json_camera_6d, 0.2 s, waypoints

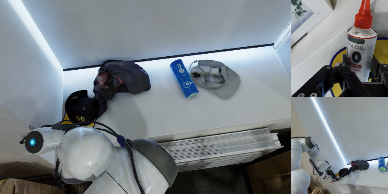R -327 182 980, 4 14 99, -85 -51 11, 40. Camera 985, -1 -45 -89
{"arm": {"position": [-0.327, 0.182, 0.980], "rotation": [-0.523, 0.847, -0.098, -0.852, -0.513, 0.110], "gripper": 0.040}}

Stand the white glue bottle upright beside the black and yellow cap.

{"arm": {"position": [-0.322, 0.176, 0.969], "rotation": [-0.523, 0.847, -0.098, -0.851, -0.513, 0.112], "gripper": 0.001}}
